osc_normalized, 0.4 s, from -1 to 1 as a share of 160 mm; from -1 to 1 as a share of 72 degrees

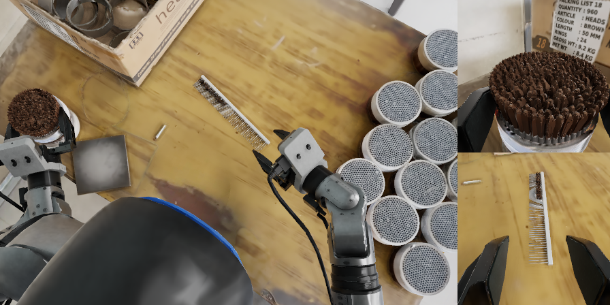R 272 7 69, 22 86 -46, 97 -26 -1, 48. L 104 365 85, 70 70 -9, 71 -71 0, 77. Camera 107 -13 700, 18 11 -98, 52 -86 0

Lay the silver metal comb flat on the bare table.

[0.000, 0.000, 0.000, 0.000, 0.000, 0.000, -0.16, 0.000, 0.005, 0.003, -0.004, -0.006, -0.001, -0.99]
